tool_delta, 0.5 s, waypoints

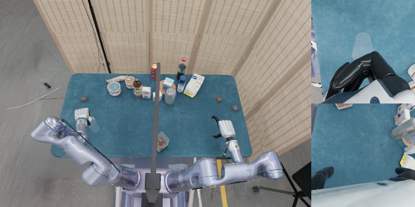R 378 1074 447, -52 79 33, -8 -43 90, 102, tips -16 72 136, -21 161 137, -27 79 86, -39 82 70, -56 79 65. L -410 1123 516, 24 97 6, -23 0 97, 59, tips 11 90 122, 28 140 140, 30 80 88, 41 82 68, 57 79 64. Camera 1289, 2 87 50, 100 -2 0

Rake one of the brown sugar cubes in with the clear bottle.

L498500502500517499506t500500500i500500500
